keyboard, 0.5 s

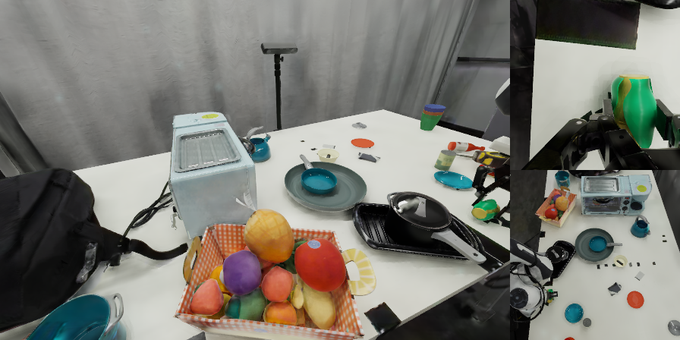R 579 405 398, -27 96 -4, -41 -8 91, 42. Camera 434, -3 53 85, 100 6 0

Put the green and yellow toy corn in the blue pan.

> a95 r41 w42 x40
